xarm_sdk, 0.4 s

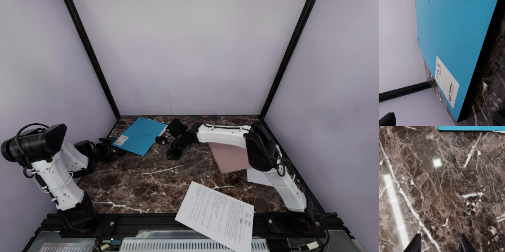R 292 107 83, 17 51 -84, 95 -32 -1, 39. L 384 455 52, 91 -18 -38, -37 9 -92, 95. Camera -165 3 675, 76 0 -65, 0 -100 -1
right.set_servo_cartesian([291.9, 106.9, 83.3, -179.3, -32.4, 70.8])
right.set_gripper_position(343)
left.set_servo_cartesian([383.9, 454.9, 52.2, -112.4, 0.7, -101.3])
left.set_gripper_position(842)

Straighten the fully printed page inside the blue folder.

right.set_servo_cartesian([292.1, 107.1, 83.5, -179.4, -32.5, 70.8])
right.set_gripper_position(338)
left.set_servo_cartesian([410.7, 452.4, 56.2, -110.1, 3.2, -102.2])
left.set_gripper_position(845)
